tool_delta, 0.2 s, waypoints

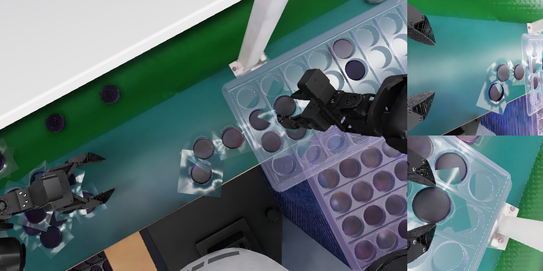R 230 761 136, -34 91 25, 59 0 81, 63. L -253 707 -54, 60 77 21, 32 0 -95, 74. Camera 794, -1 100 7, 100 1 0

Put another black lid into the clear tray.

R500500500500500500489 L499499500500500500501
